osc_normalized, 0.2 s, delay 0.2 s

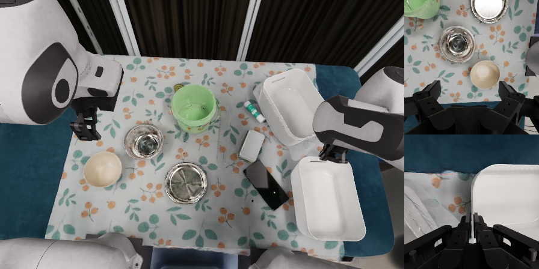R 337 -363 117, -18 1 -98, -98 -7 18, 4. L 320 254 289, -5 1 -100, -100 1 5, 85. Camera 80 7 838, 37 1 -93, 8 -100 2

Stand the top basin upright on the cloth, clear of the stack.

[0.000, 0.002, 0.000, 0.001, -0.005, -0.001, 0.39, 0.000, 0.000, 0.000, 0.000, 0.000, 0.000, -1.00]
